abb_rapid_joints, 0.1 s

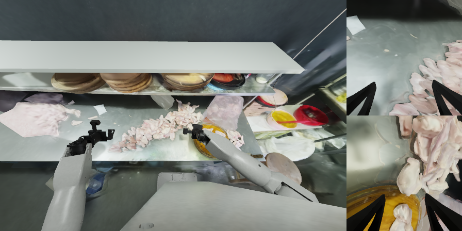R joints -9 -38 48 110 46 -51 46, 470 -111 88, 52 5 -85, 85 -9 52, 63. L joints -29 26 29 -113 21 48 19, 420 523 182, 71 1 -71, 1 -100 -1, 89. Torso joints -73. Base. Head 0 58. Camera 161 62 822, 52 0 -85, 1 -100 1
T_ROB_R: MoveAbsJ [-8.5,-38.1,47.9,109.7,46.0,-51.3,45.9], vmax, fine, tool0;
T_ROB_R: g_MoveTo 62.6;
T_ROB_L: MoveAbsJ [-29.2,25.9,28.6,-112.7,20.6,47.7,19.1], vmax, fine, tool0;
T_ROB_L: g_MoveTo 89.3;
Set_torso [-73.2];
Set_base [0.0,0.0,0.0];
Set_head [0.0,58.3];

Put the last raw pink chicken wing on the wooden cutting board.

T_ROB_R: MoveAbsJ [-8.6,-38.1,47.9,109.7,46.0,-51.3,45.9], vmax, fine, tool0;
T_ROB_R: g_MoveTo 63.0;
